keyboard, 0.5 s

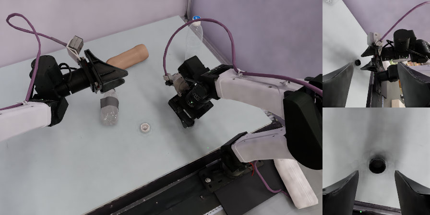R 102 663 406, -23 94 25, 74 0 68, 60. L -120 500 452, 84 2 54, 27 -88 -40, 73. Camera 700, 0 83 56, 100 0 0

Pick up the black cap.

R> f11 x1
